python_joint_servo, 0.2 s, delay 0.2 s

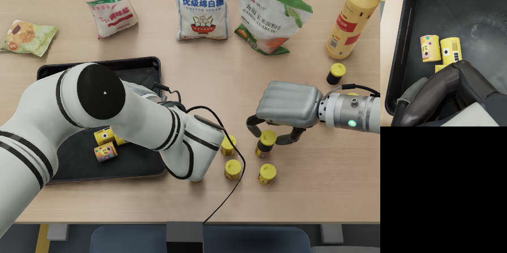R joints 57 -82 -23 -68 -106 64 11, 315 -141 89, -38 23 -90, 33 94 10, 29, tips -19 95 120, -35 120 144, -32 75 86, -48 77 74, -62 75 62. L joints -102 -119 -9 -58 -60 80 74, 350 148 49, -33 25 -91, 93 27 -26, 44, tips 4 90 125, 20 129 145, 21 76 82, 37 80 72, 54 79 61. Camera 6 -17 867, 39 3 -92, 2 -100 -3
right.servo_j([0.997, -1.437, -0.396, -1.189, -1.852, 1.124, 0.191])
right.gripper.move(0.029)
right.move_thumb(-0.019, 0.095, 0.120)
right.move_index(-0.035, 0.120, 0.144)
right.move_middle(-0.032, 0.075, 0.086)
right.move_ring(-0.048, 0.077, 0.074)
right.move_little(-0.062, 0.075, 0.062)
left.servo_j([-1.782, -2.071, -0.161, -1.007, -1.045, 1.394, 1.294])
left.gripper.move(0.044)
left.move_thumb(0.004, 0.090, 0.125)
left.move_index(0.020, 0.129, 0.145)
left.move_middle(0.021, 0.076, 0.082)
left.move_ring(0.037, 0.080, 0.072)
left.move_little(0.054, 0.079, 0.061)

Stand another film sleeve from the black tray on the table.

right.servo_j([0.988, -1.458, -0.394, -1.161, -1.850, 1.127, 0.196])
right.gripper.move(0.022)
left.servo_j([-1.774, -2.116, -0.151, -0.950, -1.032, 1.377, 1.299])
left.gripper.move(0.050)
left.move_thumb(0.003, 0.090, 0.125)
